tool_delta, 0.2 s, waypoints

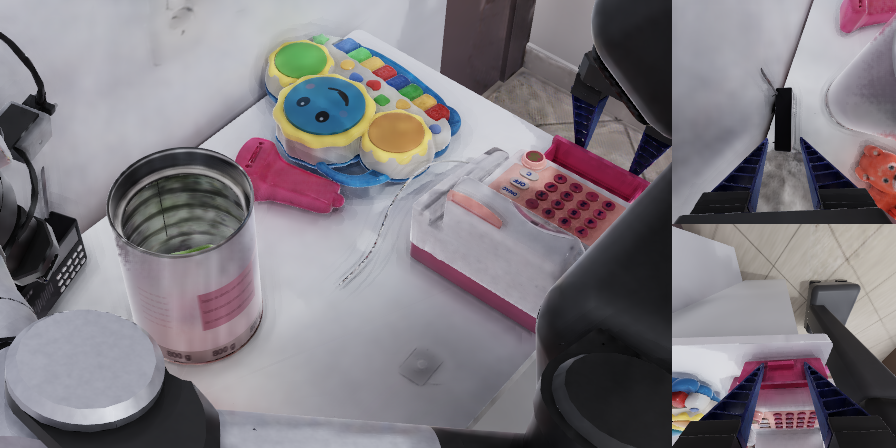R 290 851 809, -16 97 -19, 76 0 -66, 58. L -293 777 619, 0 88 47, 93 18 -33, 48. Camera 877, 0 76 65, 100 0 0

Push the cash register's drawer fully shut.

R476499505500505498499 L500500500500500500501
